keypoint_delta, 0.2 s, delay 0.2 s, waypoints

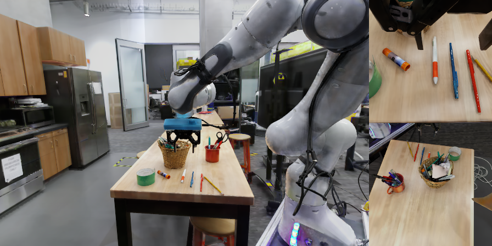R -4 267 779, 2 98 18, 99 0 -11, 75. Camera 419, 0 18 98, 100 1 0

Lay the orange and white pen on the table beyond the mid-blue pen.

done
